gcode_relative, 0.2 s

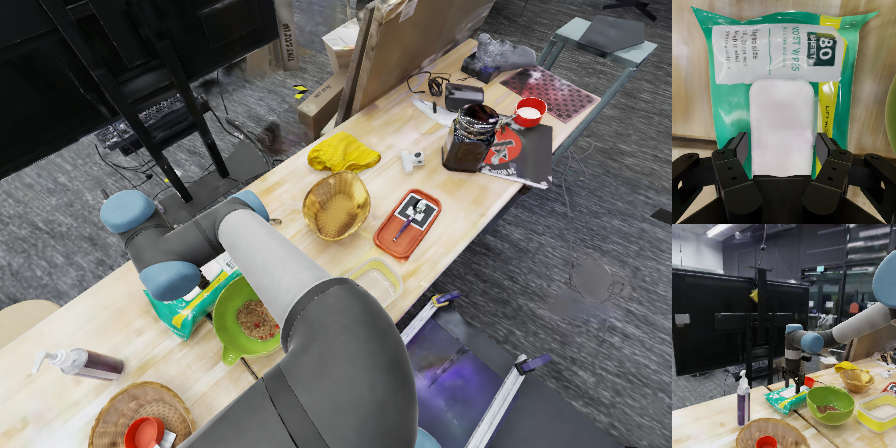R 590 -38 60, 0 0 -100, -100 10 0, 62. Camera 146 2 771, 29 -42 -86, -83 -56 0

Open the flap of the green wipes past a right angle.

G91 G1 X0.2 Y-0.5 Z-3.7 A0.0 B0.0 C0.0 S61.8
